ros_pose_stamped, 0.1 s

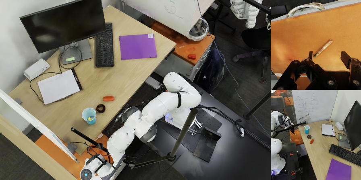R 196 654 -166, 21 -15 -96, 16 98 -12, 69. Camera -263 709 1733, 31 -34 -89, -75 -66 0
pose: {position: {x: 0.1959, y: 0.6544, z: -0.1663}, orientation: {x: 0.071, y: 0.989, z: -0.070, w: 0.113}}
gripper: {position: 0.0694}

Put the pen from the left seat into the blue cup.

pose: {position: {x: 0.1980, y: 0.6552, z: -0.1736}, orientation: {x: 0.069, y: 0.987, z: -0.063, w: 0.131}}
gripper: {position: 0.0696}
